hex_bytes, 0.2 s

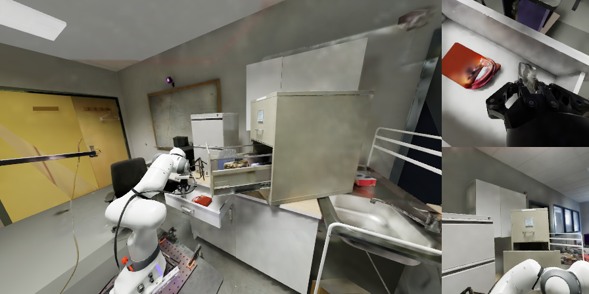R -394 713 1056, 0 88 -48, -100 0 1, 32. Camera 637, -1 23 97, 100 4 0

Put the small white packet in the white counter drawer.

7FB8018037F77FA806FEE
